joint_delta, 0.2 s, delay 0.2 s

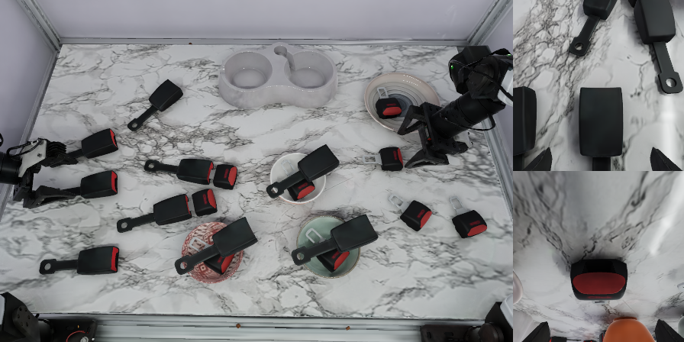R joints 2 117 88 -60 -24 91, 381 -316 68, -1 42 -91, -100 -2 0, 79. L joints 23 106 63 -58 45 105, 302 395 69, 15 -70 -70, -98 -20 -1, 78. Camera 1 -6 720, 44 2 -90, 1 -100 -1

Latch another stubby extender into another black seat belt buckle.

R520530455589514528501 L468539446627508450501
